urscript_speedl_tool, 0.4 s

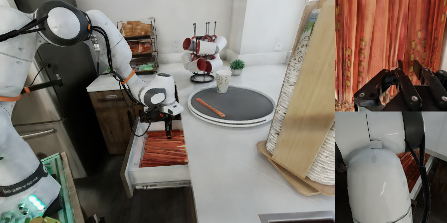R -33 568 719, 0 100 -2, 4 2 100, 28. Camera 456, -4 50 87, 100 8 0

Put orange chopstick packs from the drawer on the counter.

speedl(in_tool([-0.001, -0.005, 0.016, 0.00, 0.01, 0.00]), a=5)
rq_move(131)
